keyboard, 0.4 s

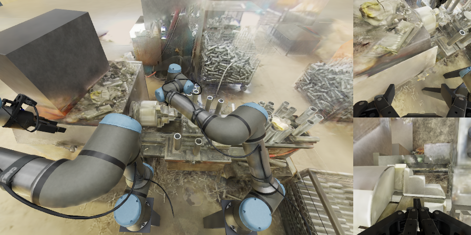R -67 737 730, -18 98 1, 98 18 -3, 0. L -543 529 373, 39 85 34, 83 -17 -52, 88. Camera 1857, 0 77 64, 100 -1 0

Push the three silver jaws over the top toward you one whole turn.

R> a1 r1 s17
